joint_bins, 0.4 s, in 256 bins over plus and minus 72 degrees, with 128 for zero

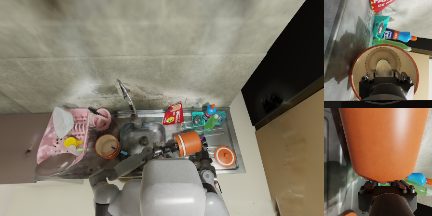R joints 67 -65 -141 129 -73 -20 -14, 381 -351 202, 91 -18 -38, 40 9 91, 33. L joints 41 -62 36 -89 -123 22 12, 348 -204 201, 24 -97 0, 19 4 98, 48. Camera 31 -9 1378, 47 -3 -88, -4 -100 1

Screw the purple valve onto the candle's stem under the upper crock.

127 128 129 129 128 128 128 59 125 127 132 130 127 126 130 105
